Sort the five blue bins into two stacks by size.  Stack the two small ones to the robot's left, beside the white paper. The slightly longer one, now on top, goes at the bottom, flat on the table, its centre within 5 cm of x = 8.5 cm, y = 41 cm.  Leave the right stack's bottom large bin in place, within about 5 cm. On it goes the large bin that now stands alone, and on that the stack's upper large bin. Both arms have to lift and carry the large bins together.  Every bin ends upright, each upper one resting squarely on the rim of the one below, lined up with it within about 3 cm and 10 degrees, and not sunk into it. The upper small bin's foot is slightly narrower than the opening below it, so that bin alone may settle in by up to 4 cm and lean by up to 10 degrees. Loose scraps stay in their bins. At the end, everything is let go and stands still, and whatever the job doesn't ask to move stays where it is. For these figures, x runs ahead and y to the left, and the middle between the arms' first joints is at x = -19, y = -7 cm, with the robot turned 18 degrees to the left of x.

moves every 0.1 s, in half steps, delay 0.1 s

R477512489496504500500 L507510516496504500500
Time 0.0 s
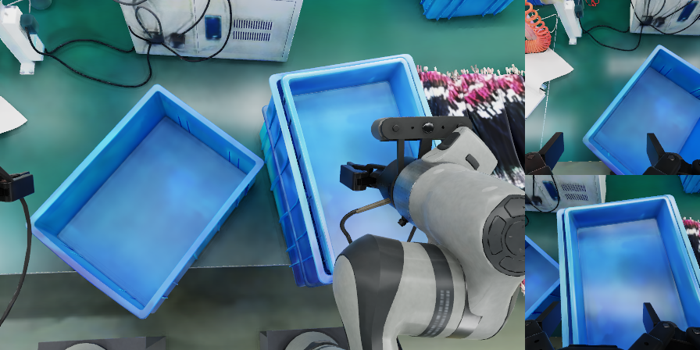C573 R564670307498588547600500505088e555623157 L414674299501590544600498503088e435622153

R457524480492510500500 L516522529494510500500
R438530471492512498493 L523530545492512500493
R440530471492514498493 L523528545492512500493
R448526475492512500494 L516522535492512500495
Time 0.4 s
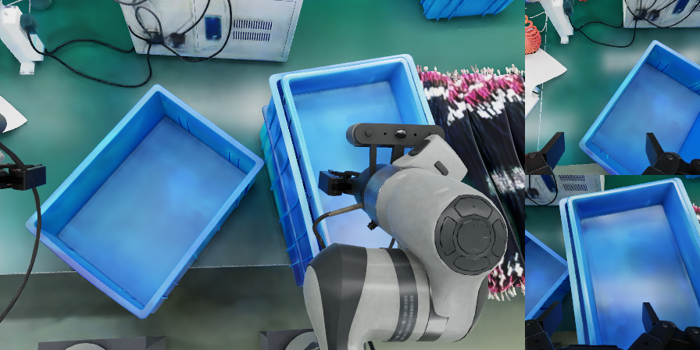C573 R555675303501591542600500498084e553625156 L417678305503591540600498496084e432615160

R447526477492510500500 L518522537492512500500
R442528475492512502500 L518526539492512500500
R440530471492512500500 L520528541492512500500
R442530473492512500492 L518526541492512500491
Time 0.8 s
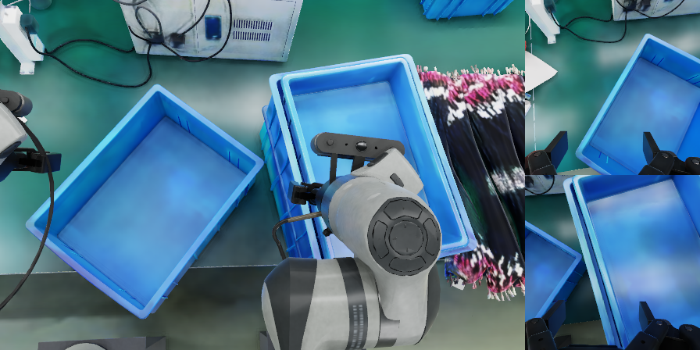C573 R544681298504593536599500489081e553626155 L421684312505594534599499488082e429607172

R442530471490512503492 L518526541492512500491
R442530473490512503493 L520526541492512500493
R442528475492512500500 L520528543492512500500
R440530475492512500500 L520526541492512500500
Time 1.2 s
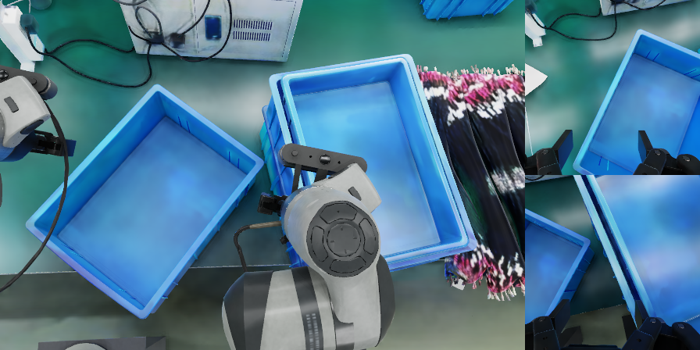C573 R532687292506595530598500480073e553626155 L425689320507596528598499479072e427601185

R440528473492512502500 L518526539492512502500
R440528475490512503492 L518526541492512502492
R440528473490512503492 L518526541492512502492
R440530475490512503493 L518528541492512502494
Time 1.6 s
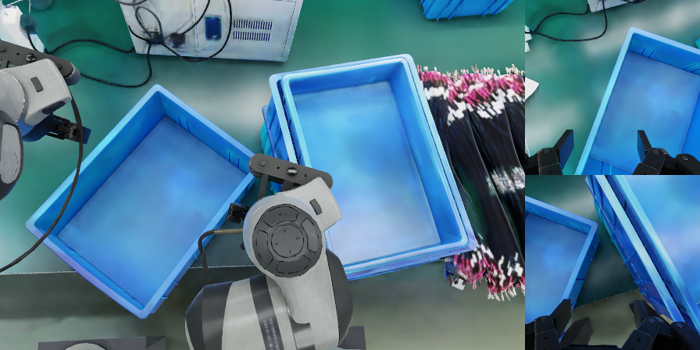C573 R520693287507597523596500472068e553624157 L428695328507597522596499471068e426597199

R442530475492512502500 L520528541492512502496
R440530473492514502500 L520526541492512502500
R438528473492512502500 L520526539492512502500
R440528475492512504492 L520526539490512503495
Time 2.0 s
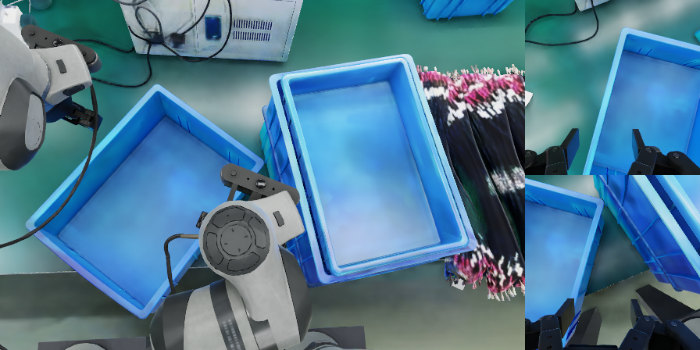C573 R508699281507598517593500463064e551620161 L432701336507599516593500462060e427596213

R440530475490512505492e479484519 L520526541492512502500
R440532475492512504493e477484519 L520526541492512504500
R440530475492512504500 L520528539492512504500
R440530475492512504500 L520528539492512504500
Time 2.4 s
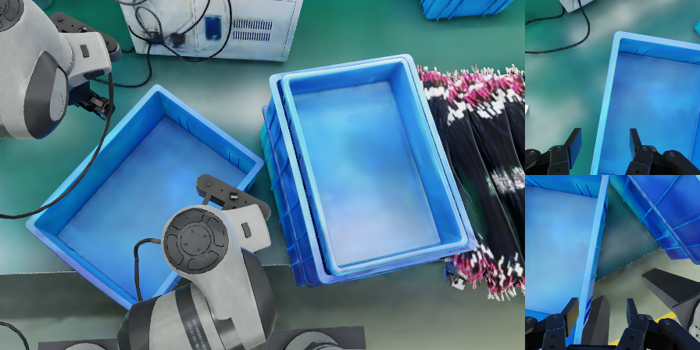C573 R497706276505599510589500455056e548616165 L436707344505599510589500454056e429597227

R440530475492512504500 L516526539492512504500
R443536479494512504492 L516534537492510504492
R447544479494510504492 L516540535492510504492
R451546481494510504494 L516542533494510504494
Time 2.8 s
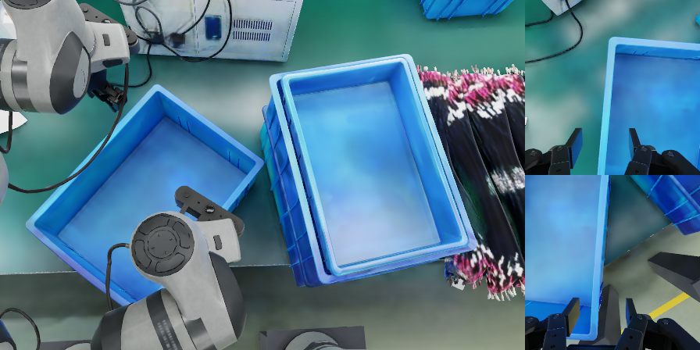C573 R485713271503600504585500447050e546612170 L440713352503600504585500447051e431600239

R459552486494508502500 L512550527494508504500
R469558490496506502500 L509556522496506504500
R473560492498506502500 L507560518498506502500
R484538495 L507536512
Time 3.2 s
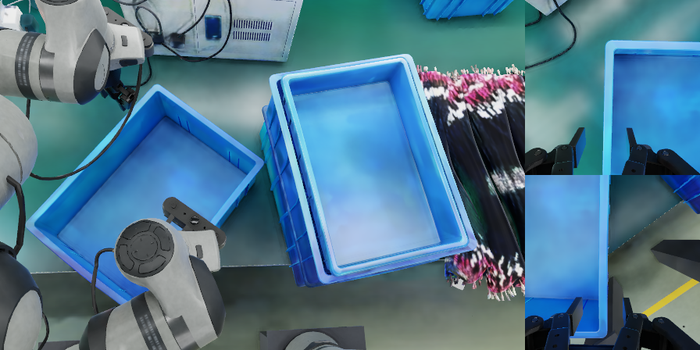C573 R478724267501600500582499442048e541608178 L442724357501600500582500443047e433604249

R492530498 L502526504
R498530500 L500526502
R498536500 L500536502
R496528500 L500530504
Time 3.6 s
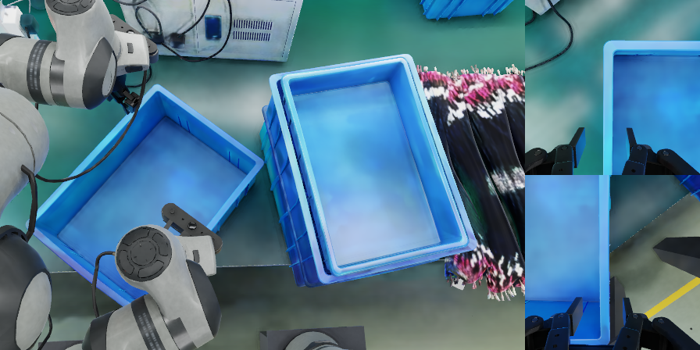C573 R477731267501600500581500442048e539606183 L443731358500600500581500442047e434607253

R496520500 L502518500
R498518500 L502514500
R498518500 L502518500
R496516500 L502518502
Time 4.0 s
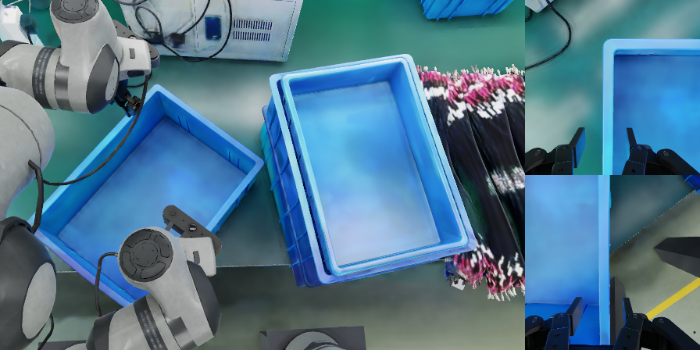C573 R476735267501600500581500442048e537604186 L443735358500600500581500442047e434608255

R496516500 L502516502
R498514500 L502514502
R500508500e490502501 L502508500
R500504500e494504494
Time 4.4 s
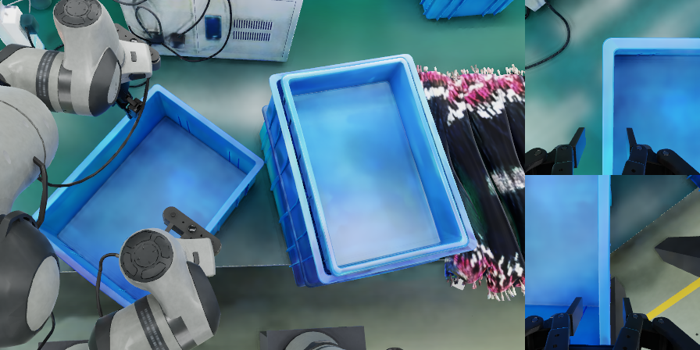C573 R476737267501600500581500442048e536603189 L443737358500600500581500442047e435609257

hold
hold
hold
hold
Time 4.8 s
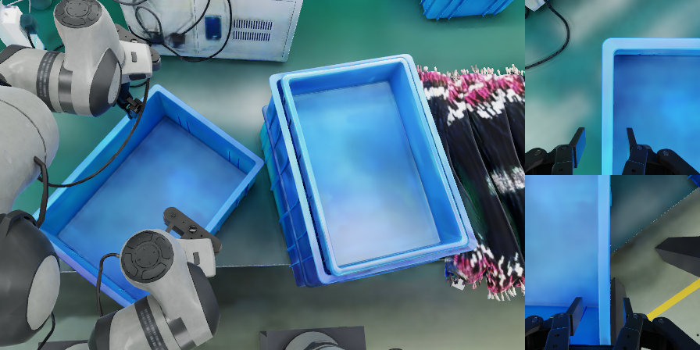C573 R476738267500600500581500442048e535604190 L443738358500600500581500442047e435609257

R498520500 L500522500
R496542500 L498544500
R496554500 L498556502
R498546502 L498546502
R498534502 L500530502
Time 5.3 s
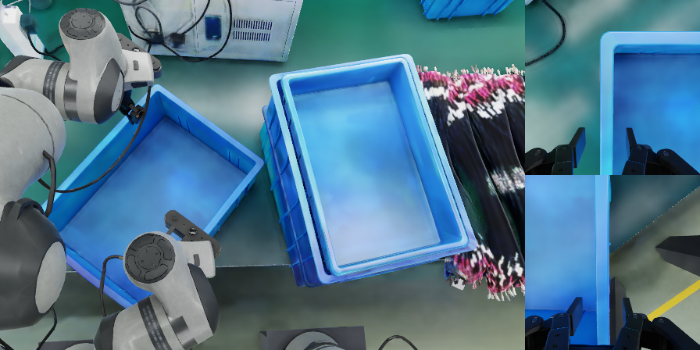C573 R476745267500600500581500442048e532602197 L443746358500600500581500442047e435612261

R496524500 L500520500
R498520500 L500520502
R500518500 L500518502
R500518500 L500518502
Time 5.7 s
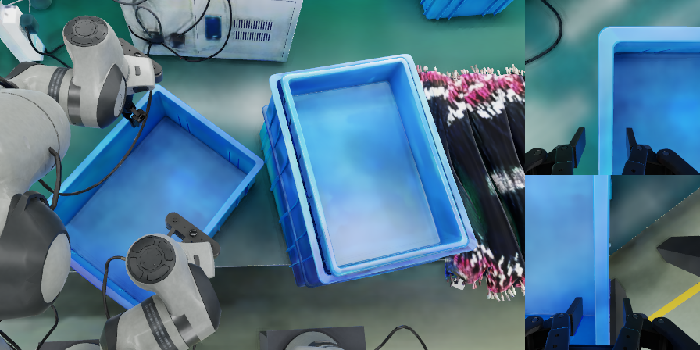C573 R476750267501600500581500442048e529601205 L442750358500600500581500442047e435613263

R498516500 L502518502
R498516500 L502516502
R498516500 L500516502
R498512500 L500514502
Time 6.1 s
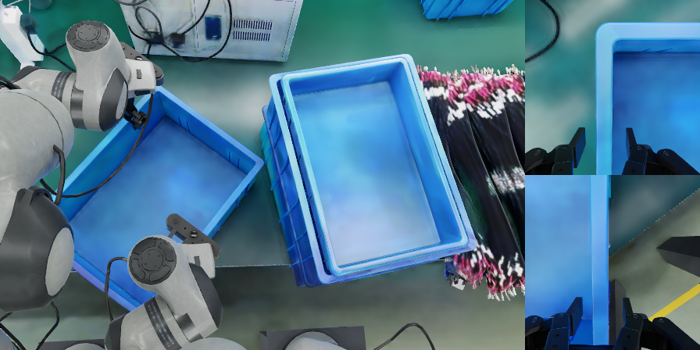C573 R476753267501600500581500442048e528601210 L443753358500600500581500442047e435615264

R498506500 L500508502
hold
hold
hold
